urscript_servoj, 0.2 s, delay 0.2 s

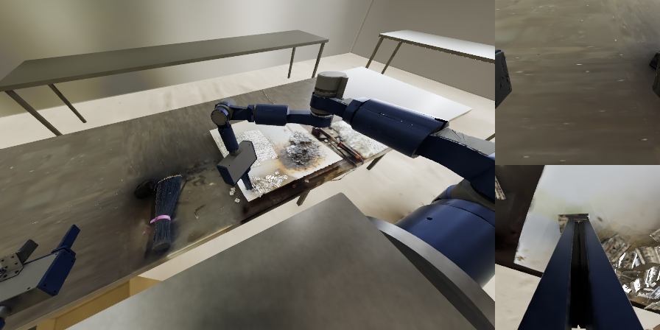R joints -9 89 2 -52 89 104 21, 428 -182 44, -29 -18 -94, 52 -85 0, 0. L joints -71 -12 166 -153 76 83 -104, 450 398 135, 93 0 -36, -1 -100 -1, 86. Torso joints 557. Base. Head -25 50. Camera 114 -28 594, 58 -28 -76, -42 -91 0
servoj([-0.1606, 1.5563, 0.0290, -0.9145, 1.5528, 1.8199, 0.3670]) # right
rq_move(255) # right
servoj([-1.2329, -0.2115, 2.8902, -2.6639, 1.3222, 1.4487, -1.8083]) # left
rq_move(0) # left
set_torso([0.557])
set_base([0.000, 0.000, 0.0000])
set_head([-0.4359, 0.8714])

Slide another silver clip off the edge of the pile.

servoj([-0.1587, 1.5770, 0.0344, -0.8614, 1.5404, 1.8231, 0.3343]) # right
set_base([0.000, 0.000, 0.0002])
